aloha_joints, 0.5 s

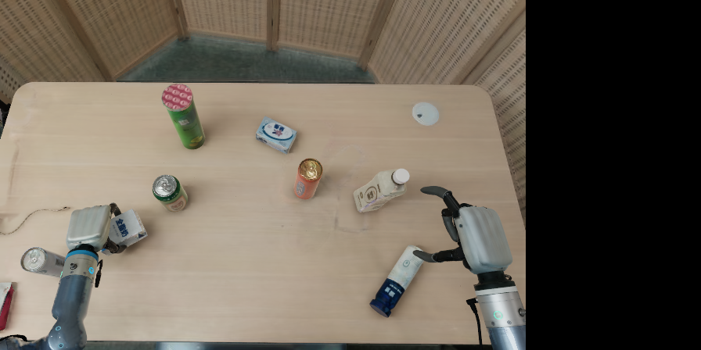R joints 15 -66 6 -91 -83 77 8, 391 -335 254, 32 76 -56, 91 -7 41, 104, tips -23 66 135, -33 160 136, -38 86 86, -50 82 73, -63 83 57. L joints -32 -92 -15 -92 30 69 45, 398 292 64, 10 -33 -94, 96 29 0, 65, tips -2 83 130, 10 143 143, 18 81 83, 34 79 73, 50 86 61. Camera 216 -49 910, 37 1 -93, 3 -100 0
[-0.550, -1.600, -0.262, -1.603, 0.526, 1.197, 0.782, 0.64, -0.002, 0.083, 0.130, 0.010, 0.143, 0.143, 0.018, 0.081, 0.083, 0.034, 0.079, 0.073, 0.050, 0.086, 0.061, 0.265, -1.155, 0.108, -1.594, -1.444, 1.345, 0.142, 1.00, -0.023, 0.066, 0.135, -0.033, 0.160, 0.136, -0.038, 0.086, 0.086, -0.050, 0.082, 0.073, -0.063, 0.083, 0.057]

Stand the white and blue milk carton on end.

[-0.515, -1.599, -0.148, -1.406, 0.879, 0.960, 0.555, 0.20, -0.002, 0.083, 0.130, 0.010, 0.143, 0.143, 0.018, 0.081, 0.083, 0.034, 0.079, 0.073, 0.050, 0.086, 0.061, 0.265, -1.155, 0.108, -1.594, -1.444, 1.345, 0.142, 0.99, -0.023, 0.066, 0.135, -0.033, 0.160, 0.136, -0.038, 0.086, 0.086, -0.050, 0.082, 0.073, -0.063, 0.083, 0.057]
